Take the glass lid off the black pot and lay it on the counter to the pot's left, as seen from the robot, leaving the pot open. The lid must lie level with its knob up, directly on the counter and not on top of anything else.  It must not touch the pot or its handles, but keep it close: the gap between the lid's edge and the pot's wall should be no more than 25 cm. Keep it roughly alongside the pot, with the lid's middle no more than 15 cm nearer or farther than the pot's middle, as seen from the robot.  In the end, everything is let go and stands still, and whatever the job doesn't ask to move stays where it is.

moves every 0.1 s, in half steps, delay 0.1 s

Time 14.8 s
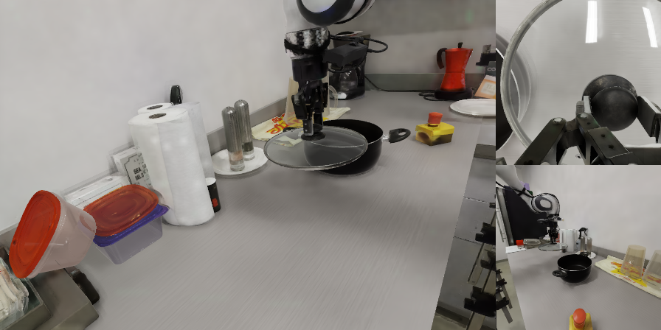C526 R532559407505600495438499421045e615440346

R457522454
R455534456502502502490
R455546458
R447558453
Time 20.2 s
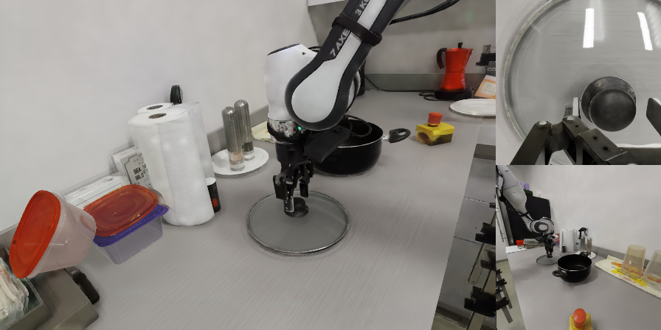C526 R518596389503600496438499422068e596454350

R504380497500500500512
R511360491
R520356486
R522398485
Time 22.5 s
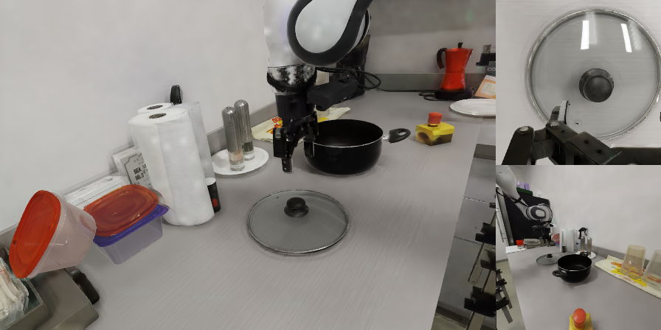C526 R520571387503600495438498422084e608443344

hold
hold
hold
hold
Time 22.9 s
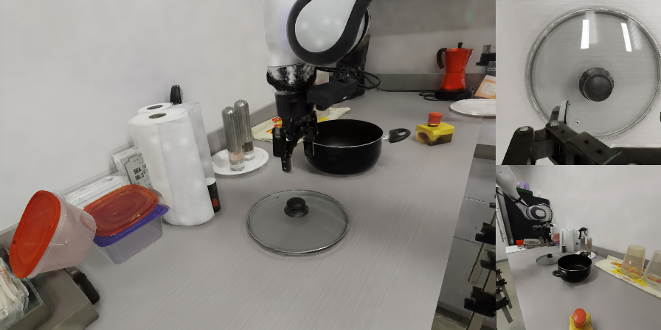C526 R520571387503600495437498422084e608443344

hold
hold
hold
hold
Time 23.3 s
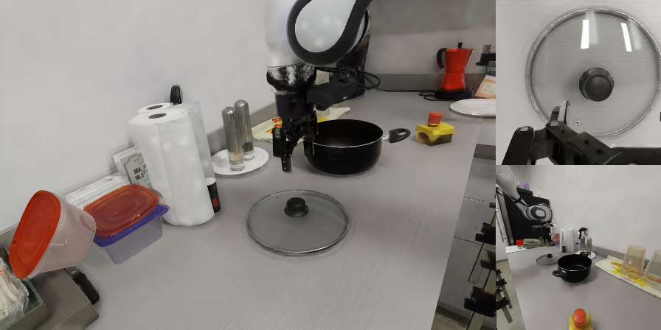C526 R520571387503600495437498422084e608443344

done
